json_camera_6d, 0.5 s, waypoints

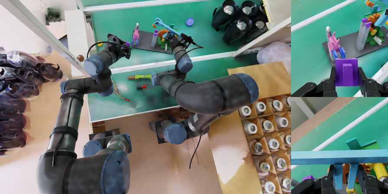R 170 -415 896, -15 -82 56, 82 21 53, 37. L -116 -292 778, 32 -55 77, 87 50 0, 34. Camera 994, 8 -15 -99
{"right": {"position": [0.170, -0.415, 0.896], "rotation": [0.550, -0.537, -0.639, 0.821, 0.208, 0.532], "gripper": 0.037}, "left": {"position": [-0.116, -0.292, 0.778], "rotation": [0.383, -0.668, -0.638, 0.867, 0.499, -0.003], "gripper": 0.034}}

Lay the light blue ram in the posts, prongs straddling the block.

{"right": {"position": [0.169, -0.412, 0.911], "rotation": [0.476, -0.553, -0.684, 0.872, 0.200, 0.446], "gripper": 0.000}, "left": {"position": [-0.116, -0.292, 0.778], "rotation": [0.383, -0.669, -0.637, 0.867, 0.499, -0.002], "gripper": 0.000}}
